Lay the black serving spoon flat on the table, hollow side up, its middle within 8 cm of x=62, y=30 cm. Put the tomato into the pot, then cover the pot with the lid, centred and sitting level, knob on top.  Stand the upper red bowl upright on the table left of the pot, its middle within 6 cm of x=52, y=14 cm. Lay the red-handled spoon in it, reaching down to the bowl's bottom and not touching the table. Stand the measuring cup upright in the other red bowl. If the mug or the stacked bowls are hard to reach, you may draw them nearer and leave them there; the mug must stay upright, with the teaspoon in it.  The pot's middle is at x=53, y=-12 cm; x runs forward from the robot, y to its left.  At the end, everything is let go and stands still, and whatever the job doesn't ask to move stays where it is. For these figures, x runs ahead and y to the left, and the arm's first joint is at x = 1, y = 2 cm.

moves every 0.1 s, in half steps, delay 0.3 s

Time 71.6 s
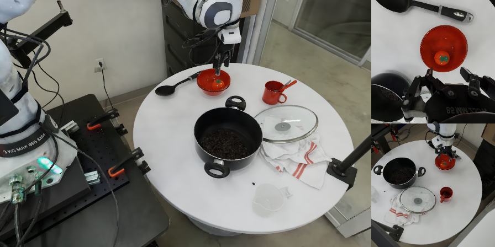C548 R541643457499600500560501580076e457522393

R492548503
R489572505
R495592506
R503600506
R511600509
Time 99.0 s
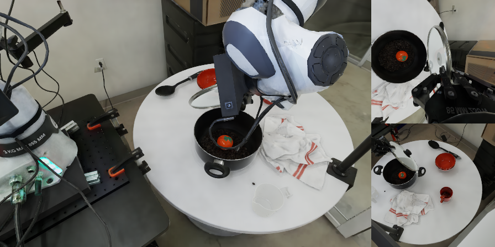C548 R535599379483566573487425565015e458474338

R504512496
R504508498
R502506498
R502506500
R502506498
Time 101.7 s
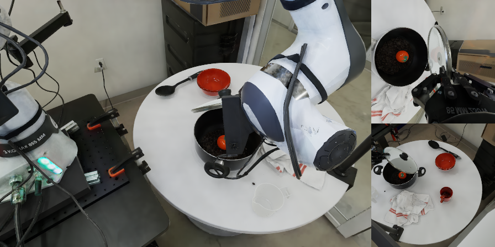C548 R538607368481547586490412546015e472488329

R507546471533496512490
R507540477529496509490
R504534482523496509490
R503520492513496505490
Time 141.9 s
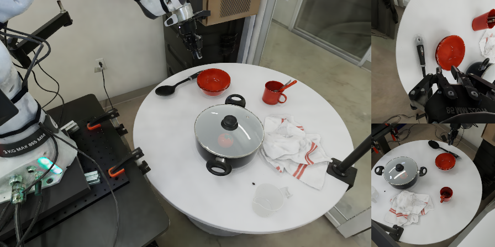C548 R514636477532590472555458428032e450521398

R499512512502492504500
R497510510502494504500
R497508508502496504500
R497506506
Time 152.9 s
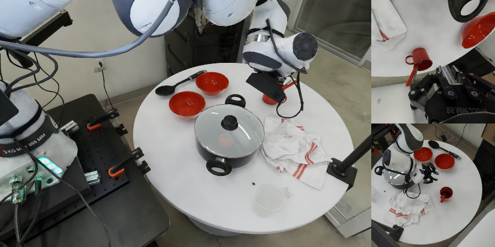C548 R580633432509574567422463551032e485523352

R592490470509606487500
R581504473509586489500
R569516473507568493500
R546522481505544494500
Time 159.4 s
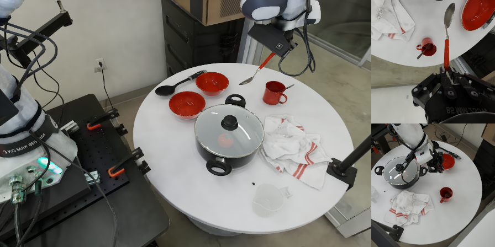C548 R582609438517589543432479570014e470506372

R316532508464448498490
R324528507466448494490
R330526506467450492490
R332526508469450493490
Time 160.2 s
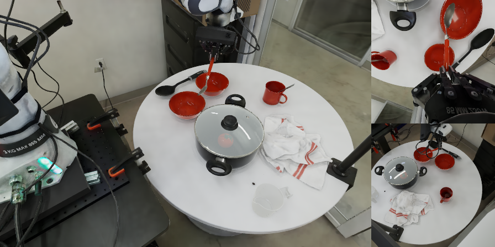C548 R525625453497599513403494523014e450495385

R426538500485478494490
R462548494491490493490
R487560491493496493490
R503568490497500494490
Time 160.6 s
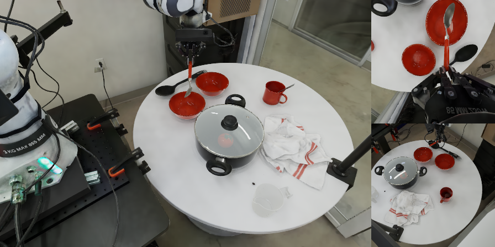C548 R503632458497600499400497499014e441495391

R509572493499502494490
R514572500501504494490
R515572506
R517558508502504496490
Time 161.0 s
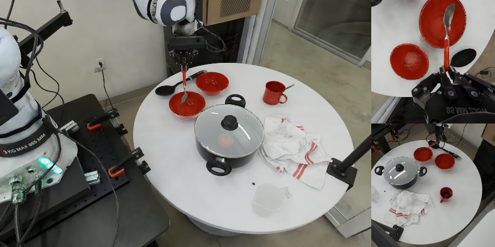C548 R497642457498600495400498493014e440499394

R519546510502506498490
R521524510502506498490
R521506512504506498490
R519496512504506498490
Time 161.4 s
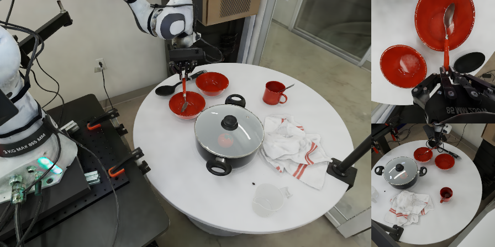C548 R496653455499600494400499492014e441506398

R515492510504506498490
R513492507504506498526
R512492505504506498526
R510494505502506498525
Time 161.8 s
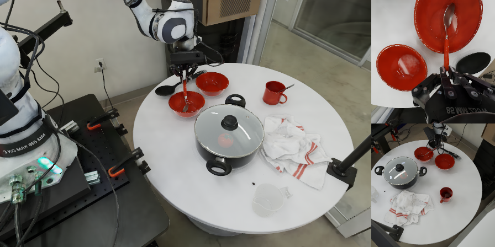C548 R497656456499600494400499492014e442509398

R506496503502504498515
R502496500500504500506
hold
hold
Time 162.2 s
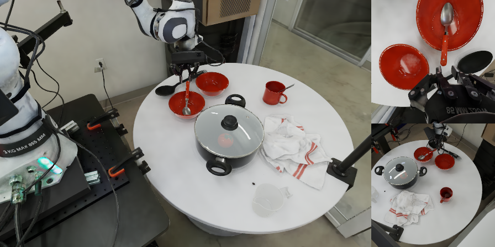C548 R499656457500600495400500494037e443509398

hold
hold
hold
hold
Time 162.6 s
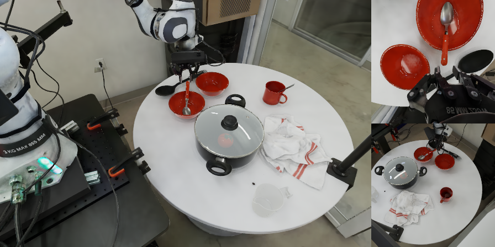C548 R499656457500600495400500495040e443509398

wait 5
R498472500
R500446502
R505410488500502500500
R511382473500506498500
R531382415498522496500
R547394362498536496500
R557410323496546496500
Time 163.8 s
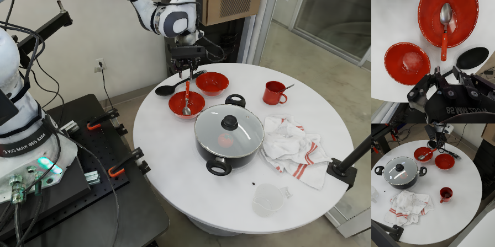C548 R500649459499600496400499496040e442505396

R559422309498550498500
R559432309502552496500
R558438315505554494500
R558450319505556494500
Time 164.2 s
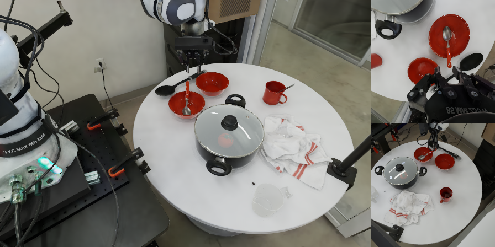C548 R509634442501600495401501513040e442492388

R559460321505556492500e514448425
R563474324503556492500e521460432
R567482324503556492500
R571488323501556492500
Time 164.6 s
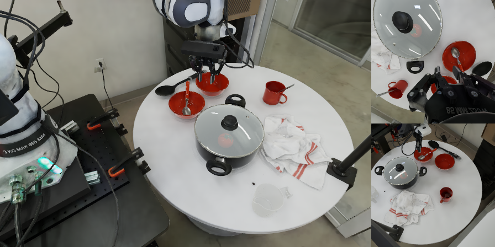C548 R520626414500600494408502539040e444483378

R573490325501556490500
R575500329501556490500
R576510331501556490500
R580526332499556490500
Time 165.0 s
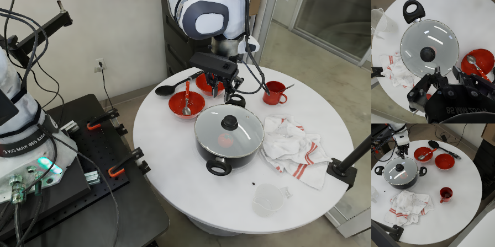C548 R531624386500600493423504564040e449479369

R587542330497556490500
R590556337495552489500
R593564343495550491500
R587562366495542491500e579574476
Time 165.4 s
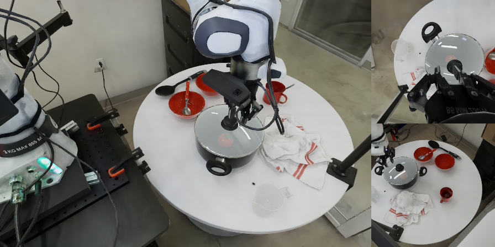C548 R541624360500600494445505583040e456480362

R581556386495536491500
R564544424495526493500
R551532453497520494500
R538522482499512494500
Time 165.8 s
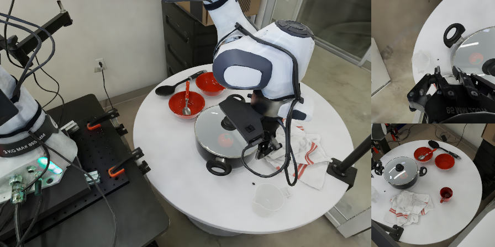C548 R550631336500600492467507594040e466487357

R528514497500506496500
R522510502
R518508502
R514506501
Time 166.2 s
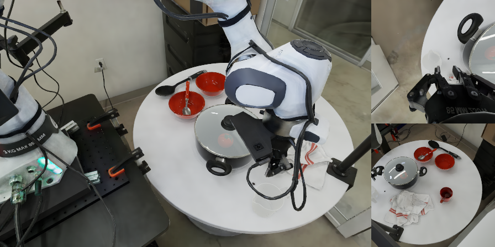C548 R555635327501600491477509597040e471493355

R512506499
R512506499
R508506499
R506504499
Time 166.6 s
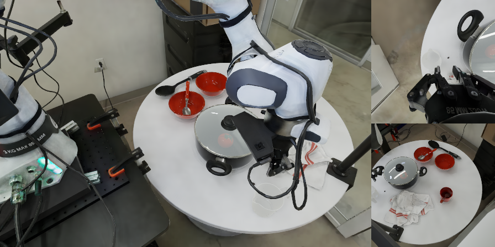C548 R556635328501600491477509597040e471494355

hold
hold
hold
hold
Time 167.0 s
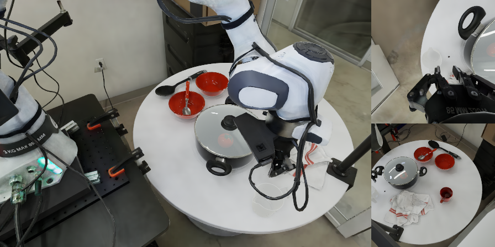C548 R558636327502600491478509597040e472495355

hold
R496524496
R497548490
R498576484
R503594476
R507594477
R510588481
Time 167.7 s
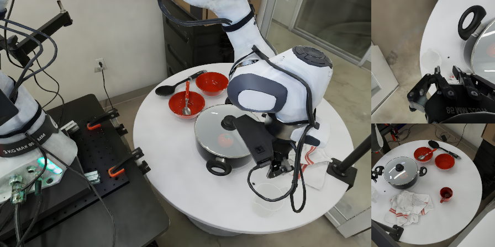C548 R557639327501600492479508597040e473497355

R513568487496496496500
R515552492496496496500
R515530496
R512514497
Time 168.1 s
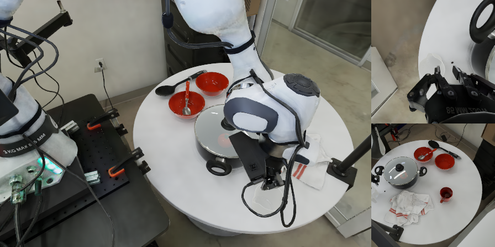C548 R556652325500600492479508597040e478505353

R510504497
R508500497
R507500495
R505500494
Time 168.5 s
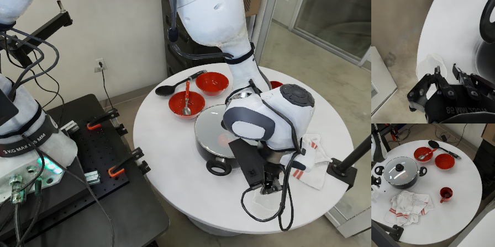C548 R557657324501600491478509597040e480509353

R502500496500498498461
R500502498500498498461
R500502498500498500464
R498502500500500500474
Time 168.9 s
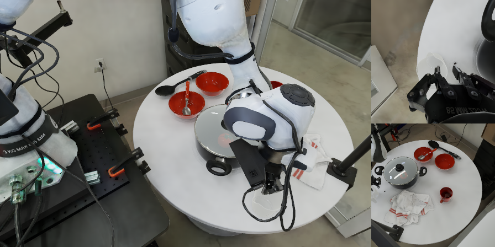C548 R558657324502600491478509597038e480509353

R498500500500500500483
R500500500500500500493
R500498500
R500498500
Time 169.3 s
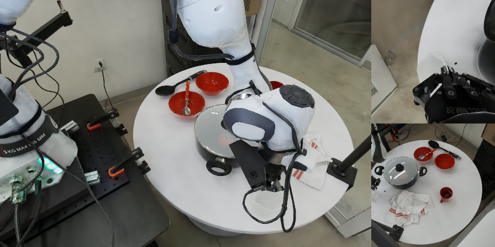C548 R558658324502600491477509597006e481510353

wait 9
R497476508
R496452516
R493404531
R483362544
R470328553
R460310558499502506497
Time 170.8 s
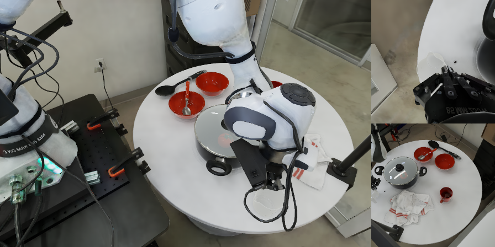C548 R559656325503600491477509597004e479508353

R448316571499504506497
R441326582499506506497
R432364609499506506497
R427398633497506506497
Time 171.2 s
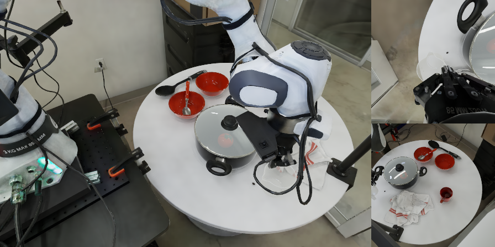C548 R561634332505599491475510596004e471495357

R425440651497504506497
R429470657495504506497e438468532
R433486658493504505497
R439492654493506505497
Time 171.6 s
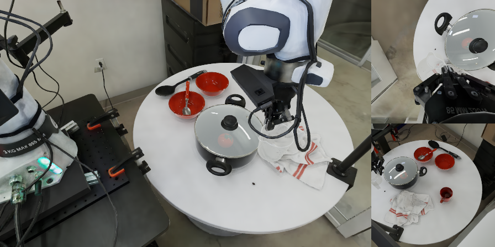C548 R556613350505600493476508597004e458481361

R443490655496506504497
R451488658496506504497
R457486658496504504497
R461486659494504503497
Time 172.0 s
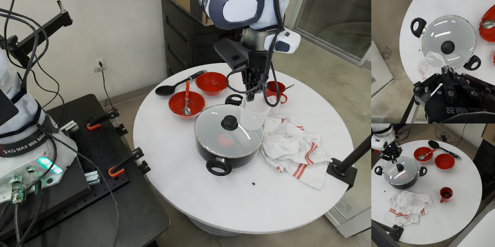C548 R548611377504600493475508597004e450479367

R465492657492504501497
R469498658490506501497
R471514658490506501497
R473526656490506501497e505564565
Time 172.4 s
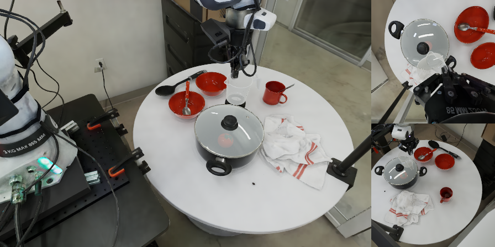C548 R540609403503600495475506597004e445480373

R478546649490504499497e513576568
R481560639490504499497
R484578629488504499497
R487590623488506499497
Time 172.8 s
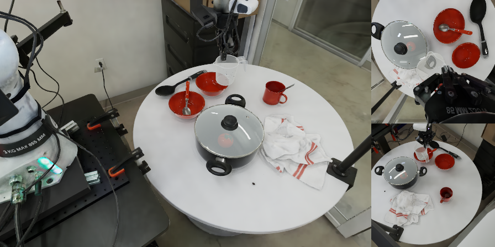C548 R534609429502600495475505597004e443485381

R487598623490506499497
R487602623490504499497
R488594611492504499497
R491586600492504499497
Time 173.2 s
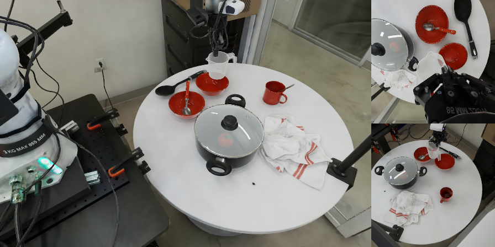C548 R529619449502600495475506597004e445496390

R494564576492506499497
R498546556494506499497
R500528534494504499497
R500514518496504500497
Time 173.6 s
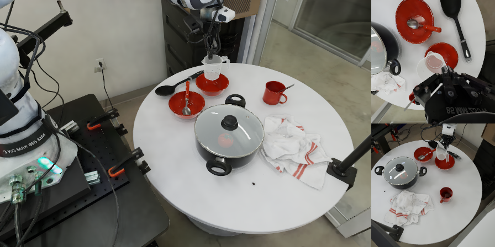C548 R527632465502600493475507597004e447512397

R499508508496506502497
R500504500494506501497
R498504498494506501497
R496506498494506501497
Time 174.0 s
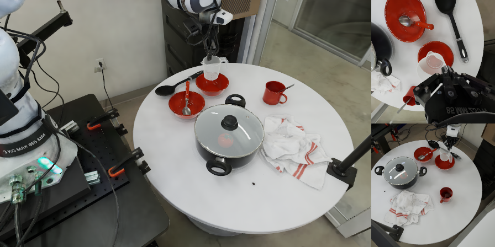C548 R527636471503600493475508597004e448519399

R496508500
R498506500
R502504498
R504500496
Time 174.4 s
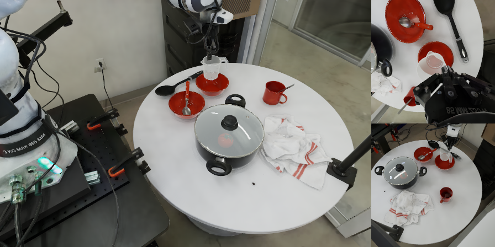C548 R526636471502600492477508597004e448520399

R504498496
R502496496
R500496496
hold
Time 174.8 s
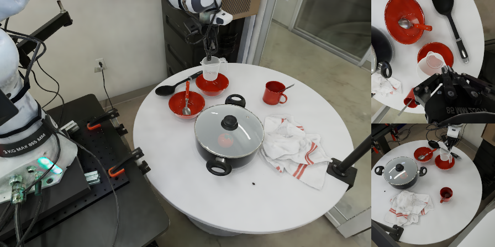C548 R526637471501600491478509597004e448522399

hold
hold
hold
hold
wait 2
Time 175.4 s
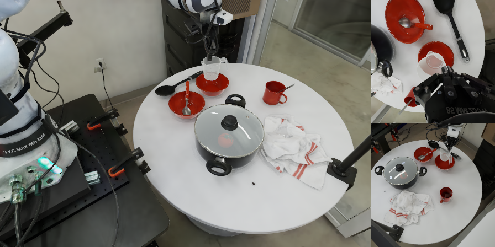C548 R527637471502599490478510597004e448522399

hold
hold
hold
hold
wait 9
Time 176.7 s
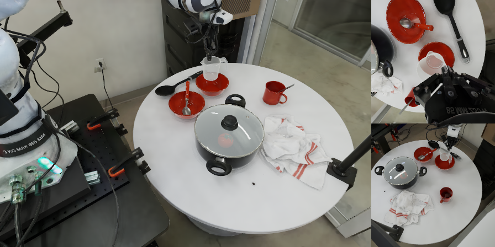C548 R526636470502599490478510597004e448522399

hold
R500522502
R500542502
R500566502
R502584504
R503584508
R504576515
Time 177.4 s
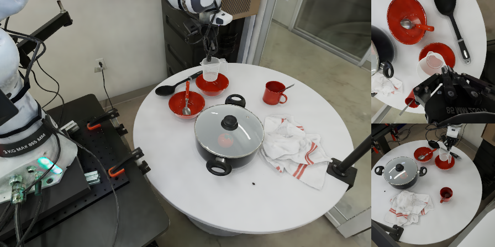C548 R526638469502599489478511597004e448522399

R508564519506500499497
R510556523508500501497
R510548523508500501497
R510544523508500501497
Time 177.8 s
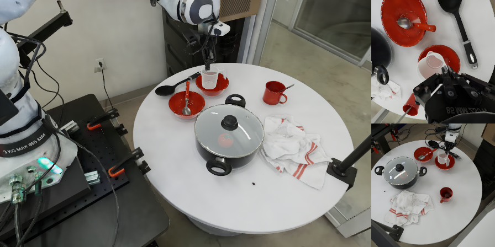C548 R525648467502599487477513597004e448527400

R512534523508502501497
R510528523508502503497
R510520523508502503497
R510518521508502503497
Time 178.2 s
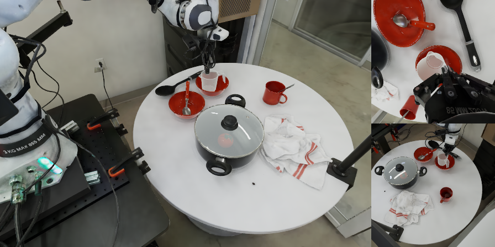C548 R525653467503599487477513596004e448531401

R508516521508502503497
R506516519506502503497
R506514519506502503528
R506508519506500501528
